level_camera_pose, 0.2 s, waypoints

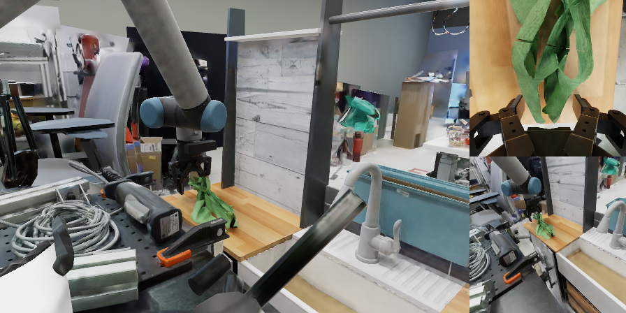R -135 369 942, 0 100 0, -81 0 -59, 61. Camera 505, 0 28 96, 100 0 0
R466592485500600500419500441061

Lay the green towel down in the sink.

R466592485500600500419500441085
